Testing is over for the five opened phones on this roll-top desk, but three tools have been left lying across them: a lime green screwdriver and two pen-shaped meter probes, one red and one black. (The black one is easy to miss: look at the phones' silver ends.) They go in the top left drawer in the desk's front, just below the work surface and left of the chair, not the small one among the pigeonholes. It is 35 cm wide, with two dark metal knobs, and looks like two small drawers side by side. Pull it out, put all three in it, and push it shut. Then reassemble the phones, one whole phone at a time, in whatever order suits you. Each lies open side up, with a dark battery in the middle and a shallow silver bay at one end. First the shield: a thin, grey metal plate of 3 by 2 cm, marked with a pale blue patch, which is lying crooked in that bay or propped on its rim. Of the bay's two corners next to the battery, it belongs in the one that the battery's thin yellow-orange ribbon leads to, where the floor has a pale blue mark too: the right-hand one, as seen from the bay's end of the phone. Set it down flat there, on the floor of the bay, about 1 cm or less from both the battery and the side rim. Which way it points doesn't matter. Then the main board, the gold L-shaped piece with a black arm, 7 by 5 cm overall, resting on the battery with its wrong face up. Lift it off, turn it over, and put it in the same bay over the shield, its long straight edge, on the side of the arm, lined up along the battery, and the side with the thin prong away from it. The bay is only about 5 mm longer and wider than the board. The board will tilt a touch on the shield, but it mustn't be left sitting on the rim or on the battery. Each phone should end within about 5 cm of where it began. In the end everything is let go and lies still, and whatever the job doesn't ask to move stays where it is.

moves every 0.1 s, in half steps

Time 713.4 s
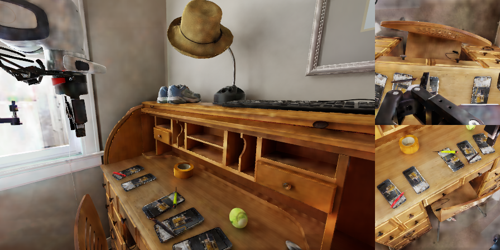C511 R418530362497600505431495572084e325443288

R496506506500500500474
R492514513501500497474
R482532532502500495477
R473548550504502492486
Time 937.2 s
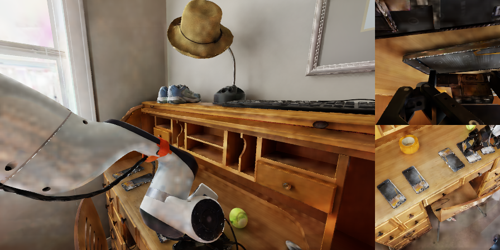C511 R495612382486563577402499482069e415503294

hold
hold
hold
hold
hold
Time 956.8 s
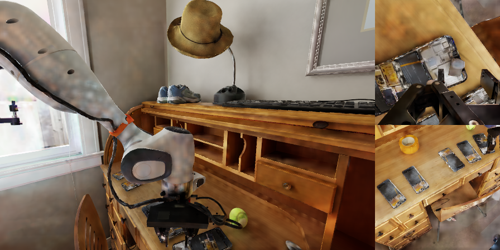C511 R490610347498600501400498503045e401474319

R497536491499510498493
R501528491499508496500
R506522494498508494500
R509514495498506494500
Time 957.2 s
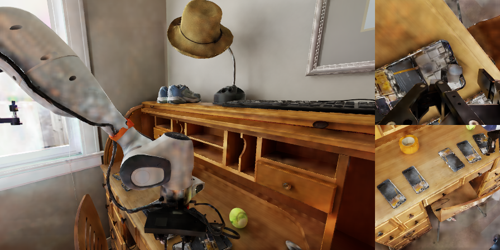C511 R489613347497600501400497505042e402475319

R509510495498506494500
R509508495498506494500
R509508495498506494500
R505508496499504496500
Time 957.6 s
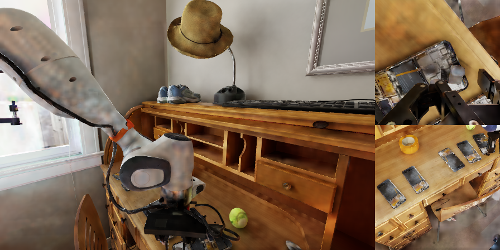C511 R490613347498600501400498507042e402476319

R501506497
hold
hold
hold
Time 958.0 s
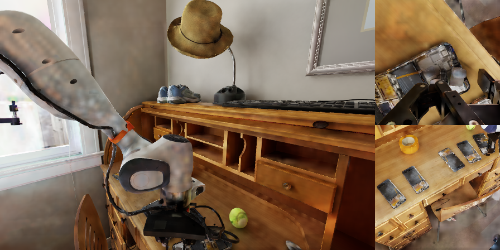C511 R490614346499600501400499508042e402476320

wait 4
R499500498
hold
R500502500
hold
R500504500
R502506499
R502506499
R502508499
R502506499
R502506499
R502506499
R502506499
R502506499
R502504499
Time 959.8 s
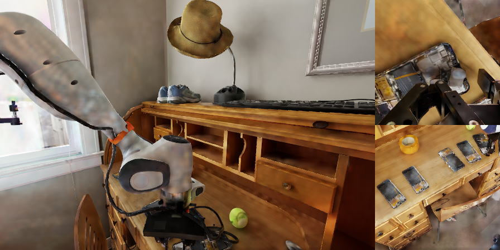C511 R490615346499600501400499507042e402476320

R504502499
hold
hold
hold
R503500501500500500460
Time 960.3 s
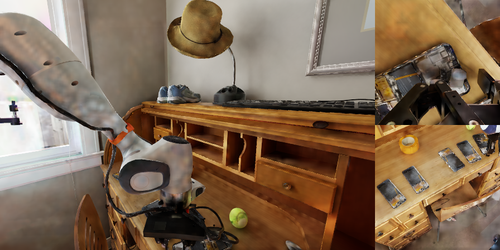C511 R490615346499600500400499507040e403477320

R503498501500500500460
R503500501500500500462
R501500502500500500470
R500502500500500500479
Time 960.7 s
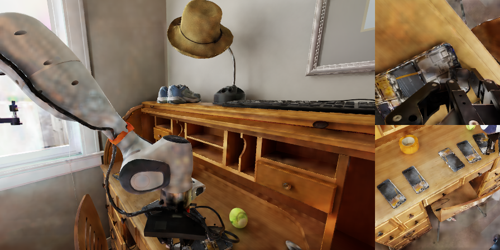C511 R490615346500600500400499507020e403476320

R498502501500500500480
R498496501500500500480
R498492501500500500480
R498480501
R498468501
R500458500
R499448498500496500490
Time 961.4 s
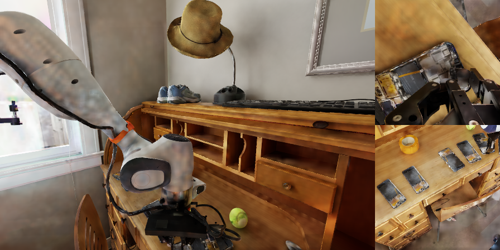C511 R492613347501600501400501507020e402476320

R506450494499482503490
R511458490499468503490
R524470485499450504490
R536482481501440504490
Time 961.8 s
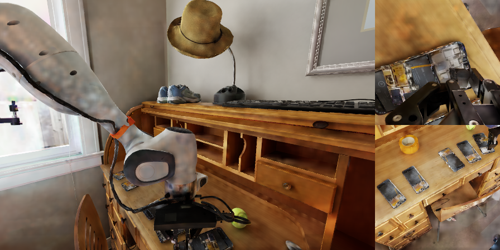C511 R495609345502600499400501492020e402476319

R542494481502434506490
R547504483502432506490
R539516491502446506490
R529524498502458506490
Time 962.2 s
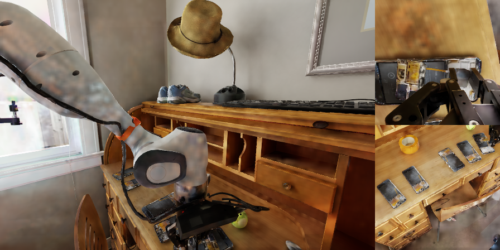C511 R501609341501600499407501464020e405479316

R515526505504474505490
R503524509504484505490
R499518509503490503490
R498512507503492503490
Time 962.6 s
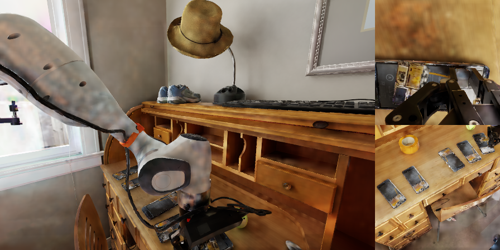C511 R502613341500600499410500457020e407483315

R500506506503494503490
R501502508503494501490
R500500506503494501490
R500498506503494501490
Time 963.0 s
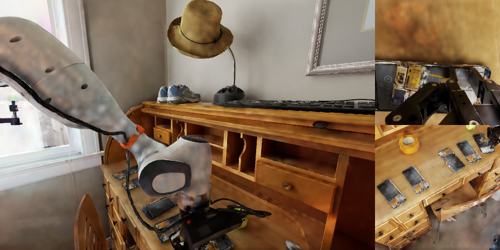C511 R502614341500600498410499457020e408484315

R501496508504496501490
R501496508504496501490
R500498506
hold
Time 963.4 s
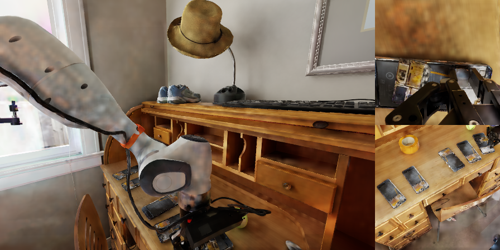C511 R503614342500600499411500455020e408484315

hold
hold
hold
hold
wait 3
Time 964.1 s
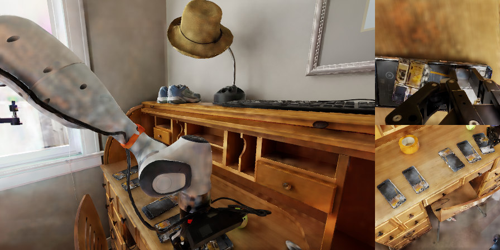C511 R503614342500600500411500455020e408484314

R499498503501500502538
R499498503501500502538
R498492501501500502537
R498488501501500502529
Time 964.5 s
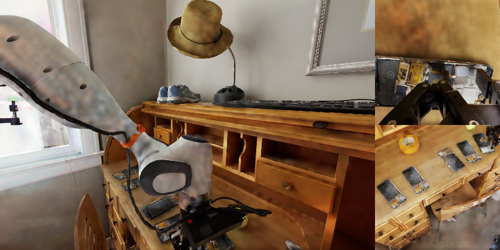C511 R503613342500600500411500455041e408484314

R498476501503502503520
R499464503506502504512
R507456508519506512500
R515452512532510518500
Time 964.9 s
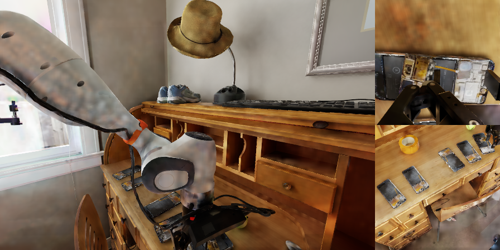C511 R504610344497600506410500457058e408484312

R522456514541512522500
R532470514548514521500
R536488519550514521500
R536500523550514521500
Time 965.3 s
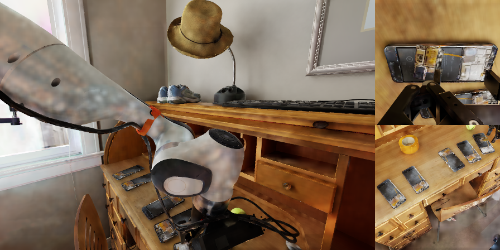C511 R507604346488595530407500464058e410488304

R537508527549514519500
R536510530548514517500
R536512530546512516500
R535514526543512515500
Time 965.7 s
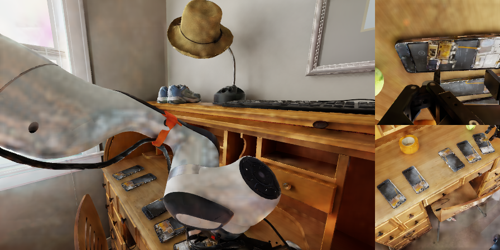C511 R511604349484583553404500471058e414500297

R534516524541512513500
R531520523540510511500
R526528519530508508500
R520536516522506507500
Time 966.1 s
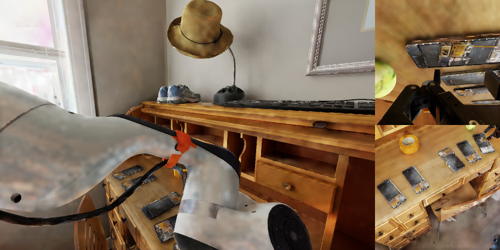C511 R515606351483571568403500476058e417512294

R511534513512502504500
R507528513505500502500
R501518510
R499508509
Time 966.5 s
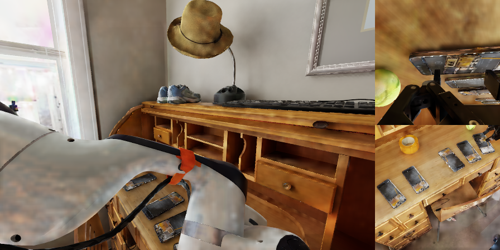C511 R517610352484567572402500478058e417519294

R497504510
R495504510
R494506508
R493508509
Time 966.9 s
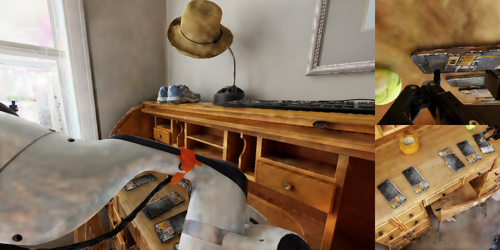C511 R517609352484567572403501478058e417520295

R494508506
R496508501
R499506496
R500504494
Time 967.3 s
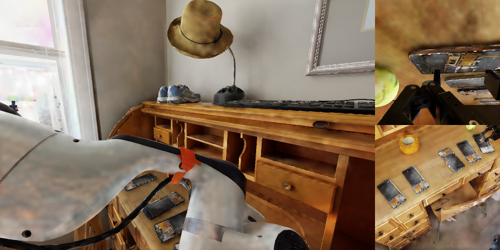C511 R516610354483568572403500476058e417520296

R500502494
R501502496
hold
hold
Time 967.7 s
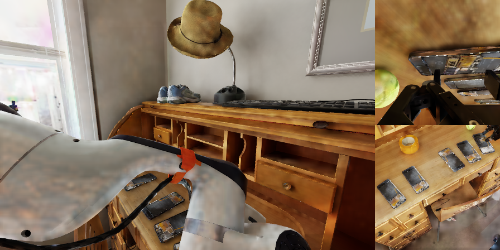C511 R516610353483568571403500477058e417520296

hold
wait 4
R497504499
R497508497500502500500
R497512497
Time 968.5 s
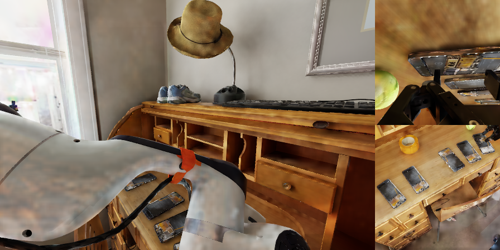C511 R516611353482568571403499477058e417521296

R495516498500504500500
R497516499
R500514500
R500512500
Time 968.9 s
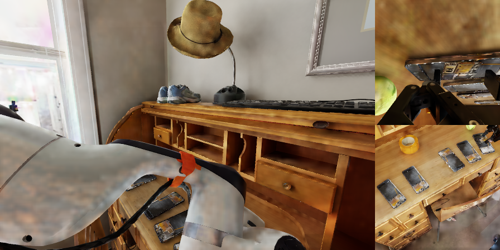C511 R516613353482568571403498477058e417521296

R502510499
R502508499
R504506499
R504504501
R504504501
R504504501
R504504501
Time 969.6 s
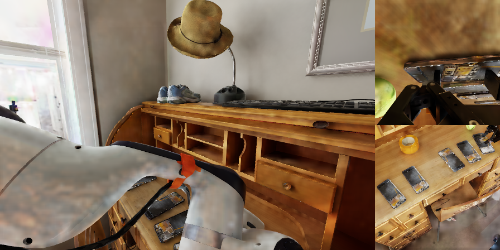C511 R516613353482568571403498477058e418522296

R504504501
hold
hold
R496502501
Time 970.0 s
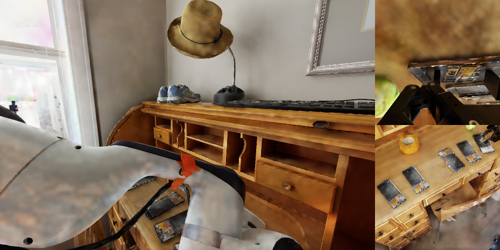C511 R517613353484568571402499479058e417522296

R494502500
R494502500
R494502500
R494502500
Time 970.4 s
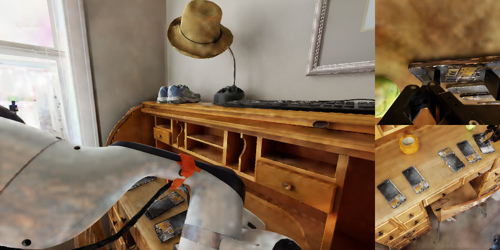C511 R517613353484568572402499479058e417521295

R494502500
R494500500500498500460
R494498500500498500460
R494498500500498500460
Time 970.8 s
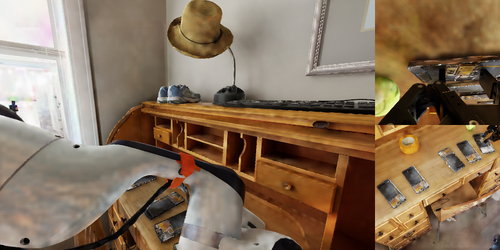C511 R516613353484568572402499479046e417521295

R496502499500498500460
R496502499500498500460
R496502499500498500460
R496496499
R496492499
R496478501
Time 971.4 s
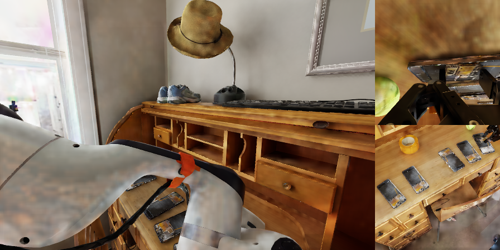C511 R516613353484568571402499479045e417520295

R496466501
R497456499486494496490
R499446498472492493490
R502440495451486487490
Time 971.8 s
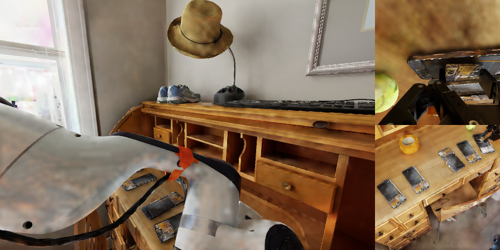C511 R516611353485572568403501477045e417516296

R500440494433482485490
R500442494421482481490
R500444494418482478490
R499444492417482474490
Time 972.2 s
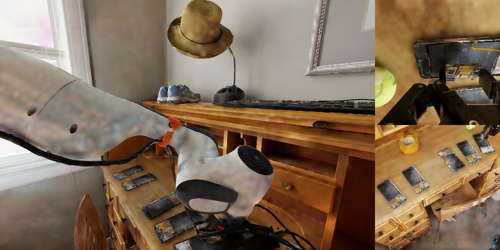C511 R517606353488592537405501467045e416503306

R500446487419482473490
R499448485420484471490
R502448487423484468490
R502454489424484465490
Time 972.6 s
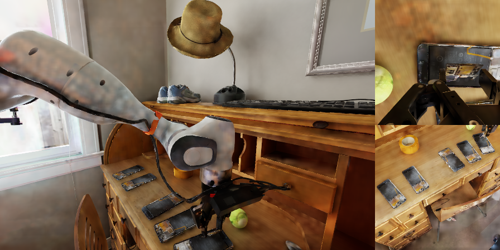C511 R517602352500600497410499457045e411493320

R503460490425484463490
R504466494429484459490
R506468498430484457490
R507470502432484456490
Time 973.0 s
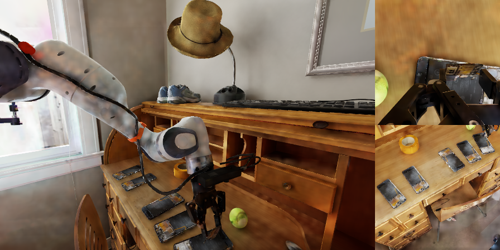C511 R517601350520590462414498448045e405489334

R508468506433484454490
R512468509436482450490
R515470514437482446490
R519482517444482450490
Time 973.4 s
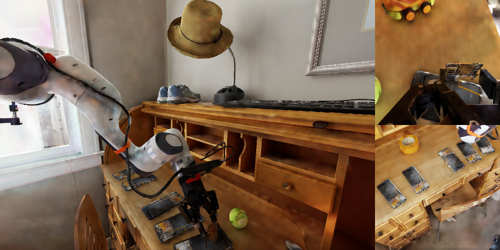C511 R516599348542567438419496441045e399490347

R520490521451484451490
R522502522466488463490
R525508523477492472490
R525508523486496479490
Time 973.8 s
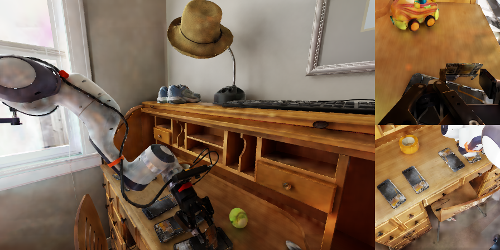C511 R515603347553550432423496437045e395497356

R528504526492498484490
R530498530495498485490
R529494534497498486490
R527492535497498486490
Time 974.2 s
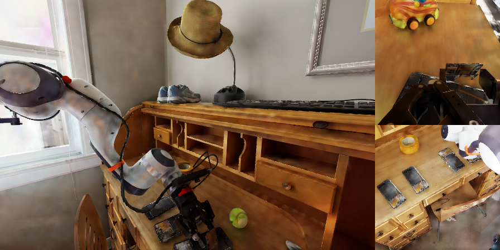C511 R516605346554548431423496437045e396499357

R525494534497498486490
R523494534498498488490
R523494534500498487490
R523494534500498487490
R521494535500498487490
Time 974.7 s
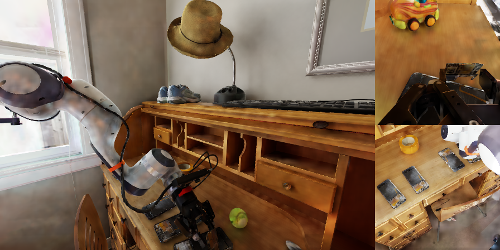C511 R516605346555547431423497437045e396500357

R521494535498498488490
R520494533499498490490
R516494528499498492490
R514492521
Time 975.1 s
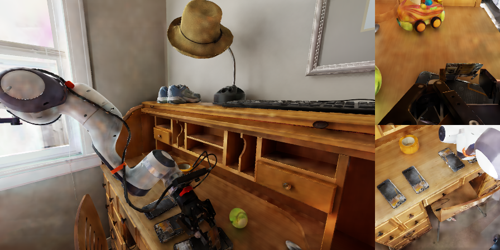C511 R518606349557544431423499436045e396503358

R508490512
R503490503
R499492498
R498494494
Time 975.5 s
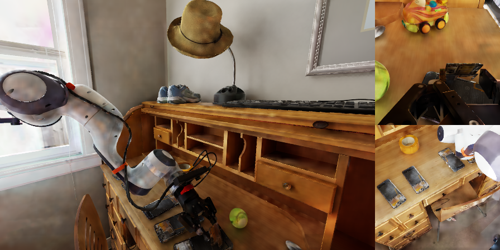C511 R519605351558543431423500436045e396504358

R496496495
R496496495
R497498497
R497498497
R496496499
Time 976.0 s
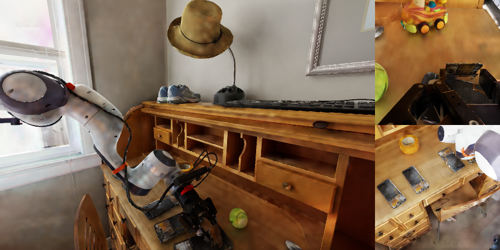C511 R520605350558543431423500436045e396504358

R496496499
R496496499
R496496499
R495498498
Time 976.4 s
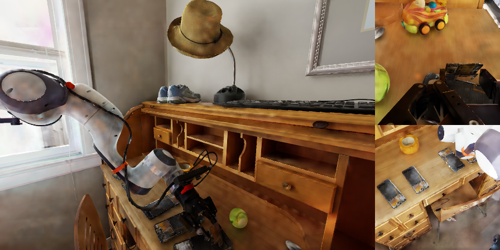C511 R520605351558544431423501436045e396504358

R495500498
R495502498
hold
hold
